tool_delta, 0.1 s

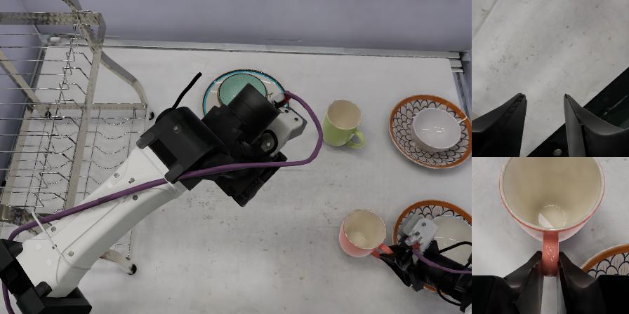R 308 823 186, -60 55 58, 67 -5 74, 13. L 22 653 265, 39 88 26, 67 -7 -74, 40. Camera 908, 1 90 43, 100 -1 0

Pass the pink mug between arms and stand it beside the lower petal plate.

R505490506506512501487 L475471500508495494501
